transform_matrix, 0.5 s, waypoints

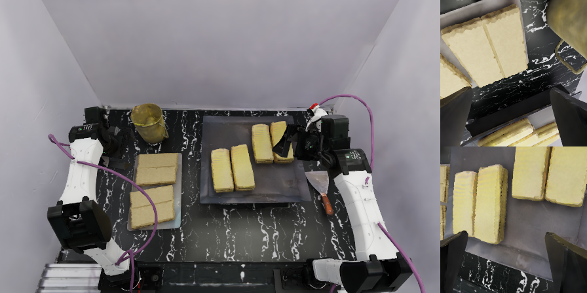R 354 -209 288, 67 37 -64, 14 -92 -38, 88. L 397 341 186, 37 2 -93, 92 -11 37, 88. Camera -82 31 985, 53 -2 -85, 0 -100 3
right matrix: 0.725 0.138 0.675 0.354 -0.166 -0.916 0.366 -0.209 0.669 -0.377 -0.641 0.288; gripper: 0.088
left matrix: 0.095 0.923 0.373 0.397 0.993 -0.112 0.023 0.341 0.063 0.368 -0.928 0.186; gripper: 0.088

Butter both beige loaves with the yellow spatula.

right matrix: 0.724 0.139 0.676 0.354 -0.165 -0.916 0.366 -0.209 0.670 -0.377 -0.640 0.288
left matrix: 0.105 0.759 0.642 0.492 0.893 -0.356 0.276 0.367 0.438 0.545 -0.715 0.210
